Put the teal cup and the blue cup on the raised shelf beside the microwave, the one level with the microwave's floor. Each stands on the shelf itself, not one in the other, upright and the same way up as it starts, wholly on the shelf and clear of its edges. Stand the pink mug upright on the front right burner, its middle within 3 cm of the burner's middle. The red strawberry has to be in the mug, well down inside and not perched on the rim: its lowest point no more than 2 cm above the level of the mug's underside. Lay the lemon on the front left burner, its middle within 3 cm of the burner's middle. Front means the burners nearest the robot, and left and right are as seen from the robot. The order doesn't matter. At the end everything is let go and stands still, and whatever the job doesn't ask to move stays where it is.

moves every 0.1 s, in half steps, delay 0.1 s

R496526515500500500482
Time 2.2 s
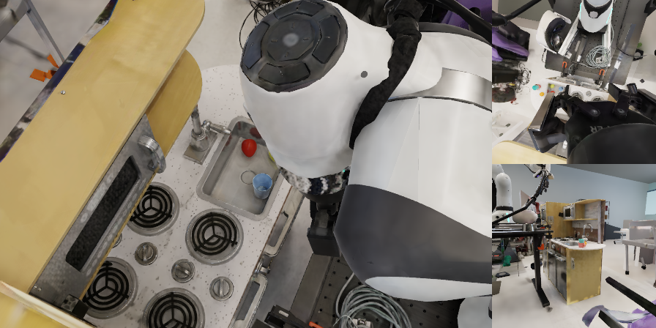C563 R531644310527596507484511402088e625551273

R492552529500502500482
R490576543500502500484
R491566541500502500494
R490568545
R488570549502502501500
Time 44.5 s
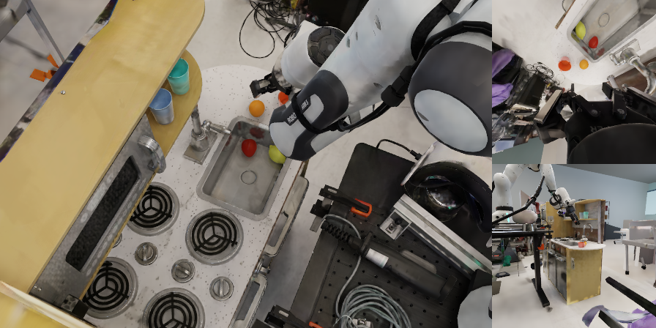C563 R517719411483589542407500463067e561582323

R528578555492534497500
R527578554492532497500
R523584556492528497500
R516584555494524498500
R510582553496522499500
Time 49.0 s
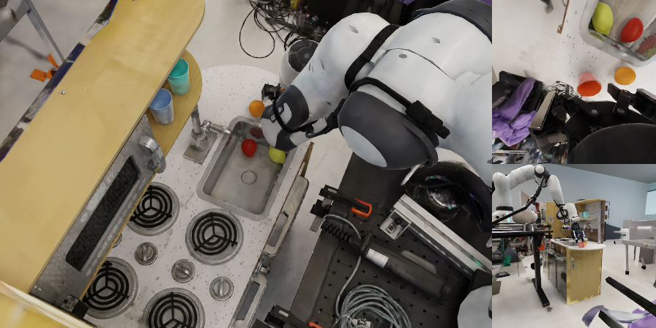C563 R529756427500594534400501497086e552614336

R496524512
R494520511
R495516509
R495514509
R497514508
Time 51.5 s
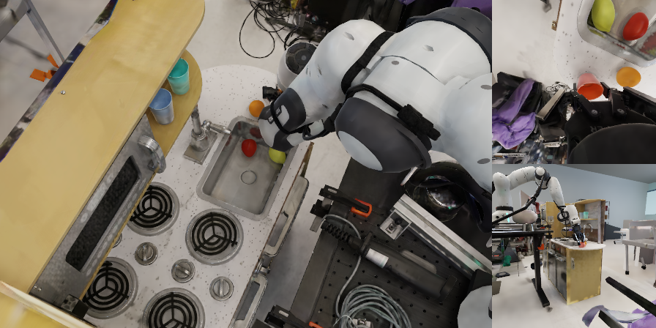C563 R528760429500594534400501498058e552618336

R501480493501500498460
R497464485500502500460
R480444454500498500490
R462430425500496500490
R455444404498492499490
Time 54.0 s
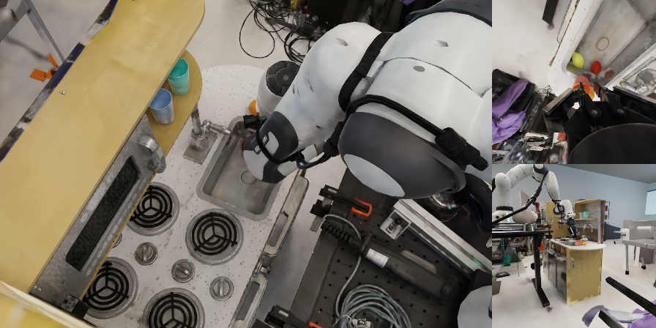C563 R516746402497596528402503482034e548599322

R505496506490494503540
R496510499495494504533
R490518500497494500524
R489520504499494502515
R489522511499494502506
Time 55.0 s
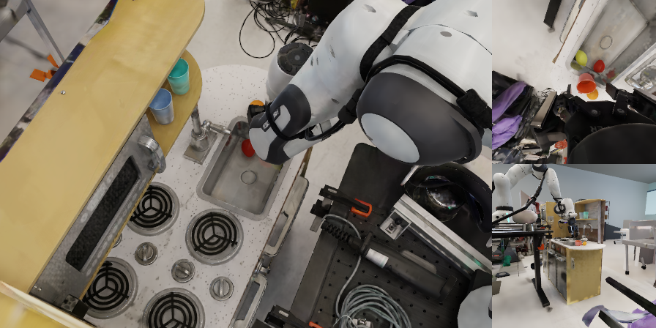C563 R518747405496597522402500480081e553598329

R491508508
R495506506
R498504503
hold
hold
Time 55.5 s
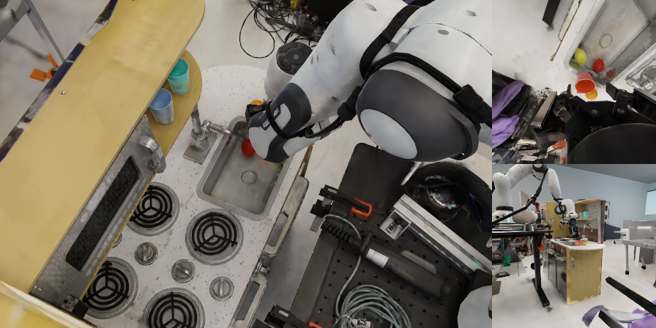C563 R517748407495597522402500478081e554600331

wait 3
R502514507
R502528514498500499500
R501538518
R500542520
R499536517
R496530515
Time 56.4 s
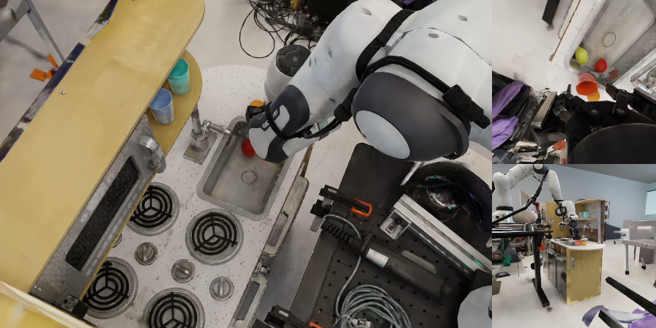C563 R518753408495597522402500478081e554603332

R494524511
R494522511
R494520511
R497516508
R497516508
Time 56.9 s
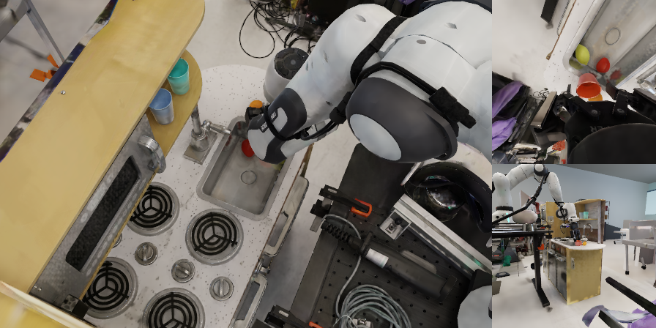C563 R517756410495597522402500478081e553607334

R498516506
R496514505
R498510503
R499506502
R500504500
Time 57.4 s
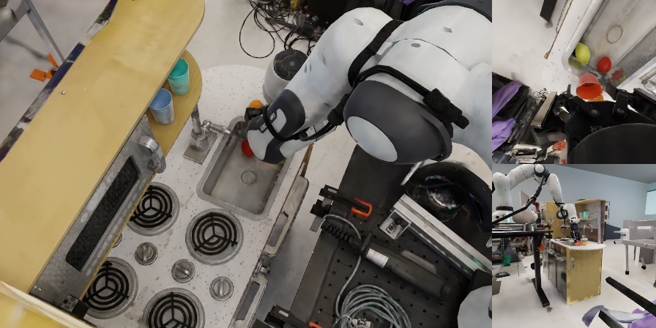C563 R517758411495597522402500478081e553610335

hold
hold
R500502500497498498460
R500502500498498499460
R500500500498498499460
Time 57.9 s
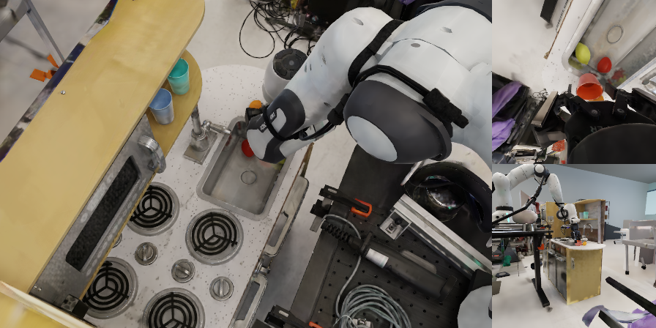C563 R517759411495598522403500478073e553610335

R500500500500500500460
R500500497500500500460
R500500497500500500460
R495484491500500500460
R489466484500500500460
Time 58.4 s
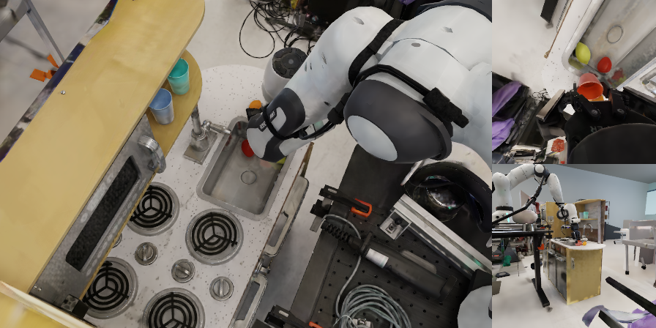C563 R517759411495598521403500477058e553609335

R470444454
R455424424498498499490
R454432399
R463448388
R477464386498502496490
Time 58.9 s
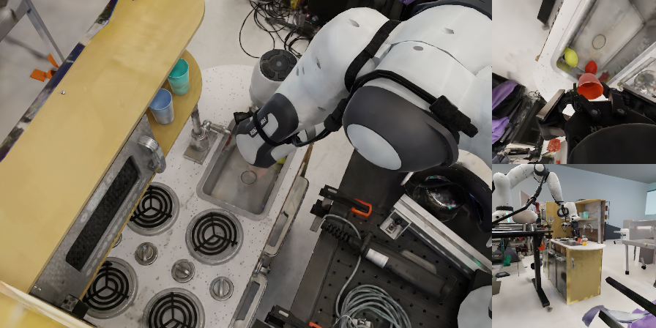C563 R508753404493598521404499474058e551605330

R497476419
R501474427
R497468429503504500490
R490462419
R493462434504504501490
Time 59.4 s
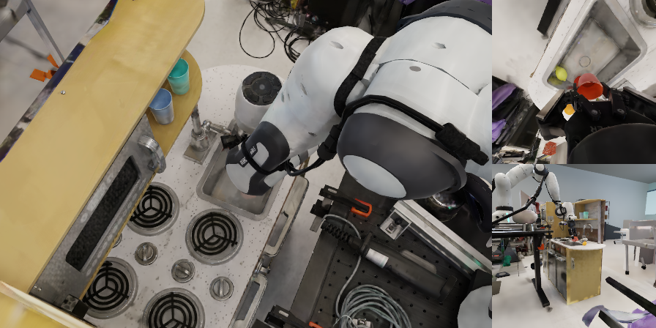C563 R502752388495598518404500471058e547601321

R488458430506504502490
R488456427506504502490
R484454419506504502490
R492458438506506502490
R490456434505506504490
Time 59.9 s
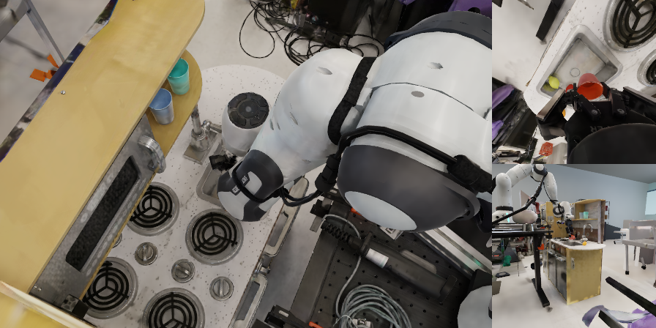C563 R497749374495598517405501468058e544597312

R490456431505504504490
R486454423505504504490
R493458441505506504490
R489458436505506504490
R488460430506504502490
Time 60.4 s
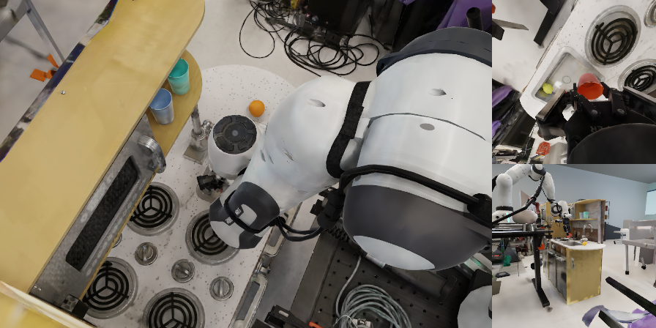C563 R491746361494598517406500466058e542593303

R484460422506504502490
R492464438505504504490
R491474433503506502490
R490482431503506502490
R487488429503506502490
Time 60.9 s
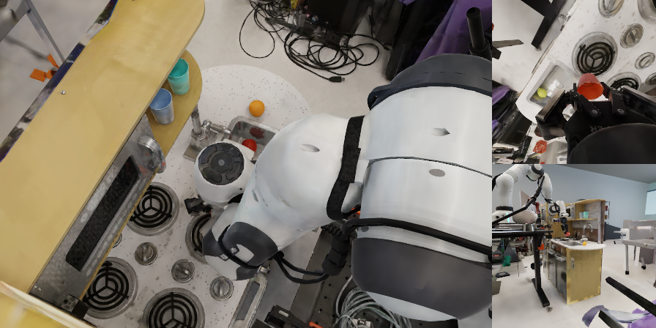C563 R486744348493598518407501464058e541592294

R491488443503506502490
R498504460503506502490
R505518481503506502490
R509528495503508502490
R505530496503508502490
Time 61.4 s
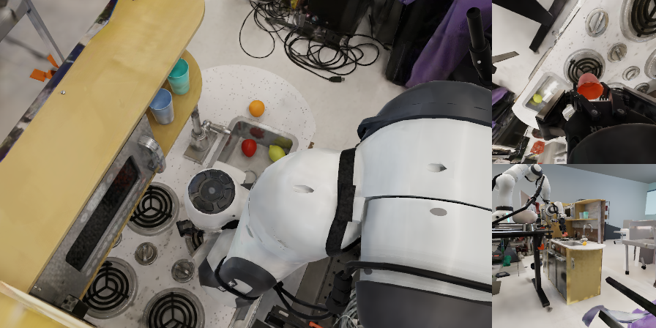C563 R483746338494598518407501462058e540592288

R497522500504508505490
R492518501505508506490
R489514504505508506490
R491514505504508508490
R491514505504506508490
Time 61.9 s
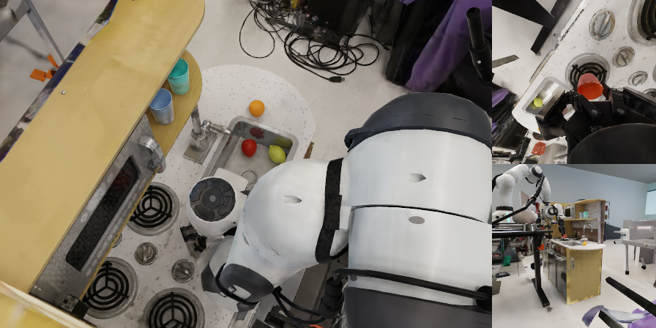C563 R484751337495598518407502463058e538596287

R491510505504506508490
R492510507504506508490
R491510508504508508490
R491506508502508507490
R491502508502508507490
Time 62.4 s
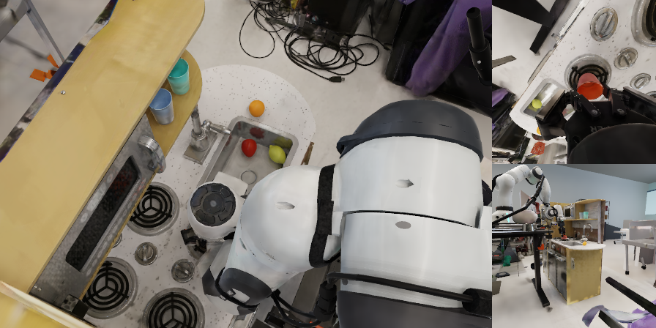C563 R484754337495598519407502462058e537598287

R492498507502508507490
R492496507502508507490
R494494505502508507490
R495494506502508507490
R496496505502506507490
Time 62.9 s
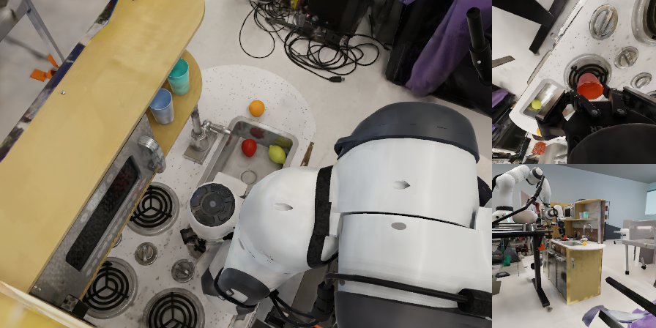C563 R484754337494598519407502464058e536599287

R498498503502504504490
hold
hold
hold
hold
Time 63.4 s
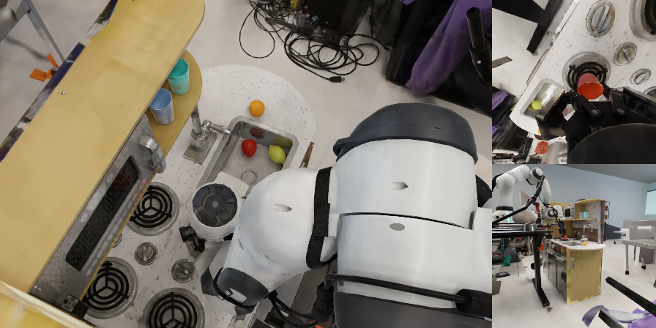C563 R483754338493598520406500466058e536599287

R503498500
R504498498
R504498498
R504498498
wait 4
R498496499
R498496499500500500525
R498496499500500500525
R500496500500500500525
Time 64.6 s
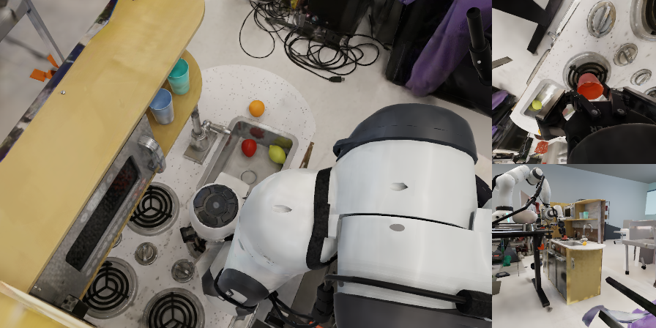C563 R483754338493598520406500466061e536599287

R500494500500500500518
R500474500500500500509
R502452501
R509442527501500498500
R521438552502500497500
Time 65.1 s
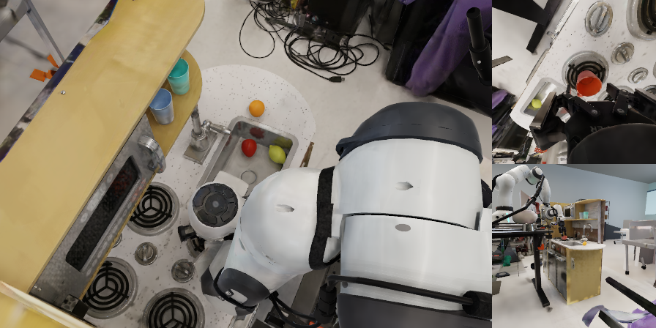C563 R482751338491598521406499466083e537598287

R523454548
R530484559501498493500
R533510566502498491500
R532526573502498491500
R534536587503496492500
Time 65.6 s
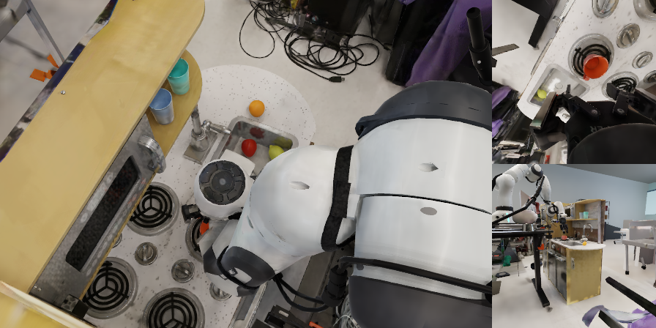C563 R485745348492597524405500468083e539594289

R529542593505496491500
R522544593505494494500
R519546596506494495500
R521546597509494495500
R520544594509494495500
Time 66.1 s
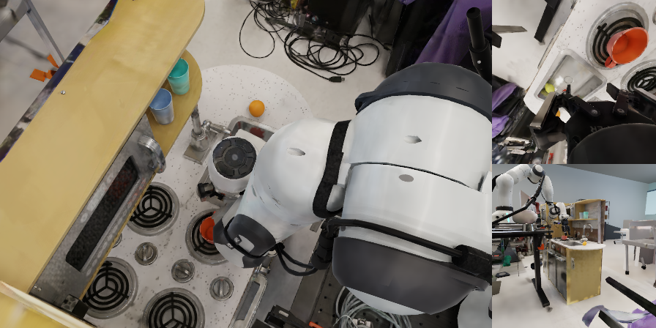C563 R493749362495597526405504469083e538597297

R525542595509494495500
R529540596511492496500
R529538593511492496500
R526546591508492496500
R517552582506494495500
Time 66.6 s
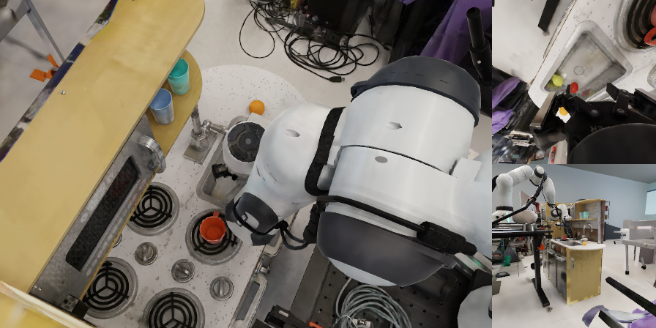C563 R500753377498595531405507470083e538603303

R511554574505494496500
R504552564505492496500
R499544550504492498500
R495542542504492498500
R493540538503492500500
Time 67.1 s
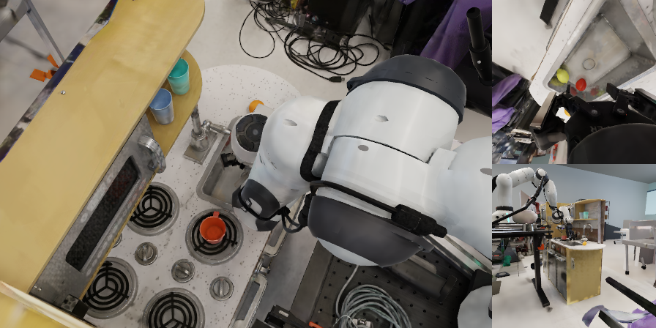C563 R504759387499594533405510470083e537610309

R491538534501492498500
R493538532501492498500
R492536529501494498500
R494536528501494498500
R494536528501494498500
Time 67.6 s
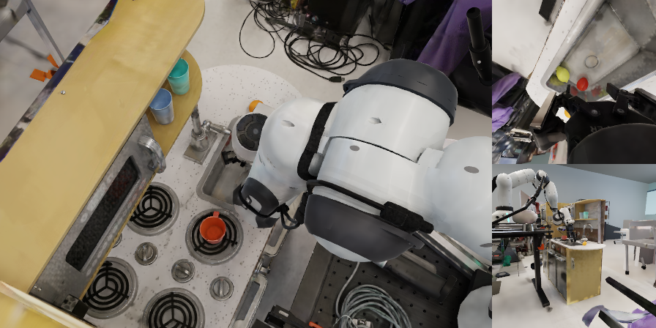C563 R504762390499594534405510470083e537614311

R493534525498494499500
R494528521498494499500
R494524518498494499500
R495522514498494499500
R494522511498494499500
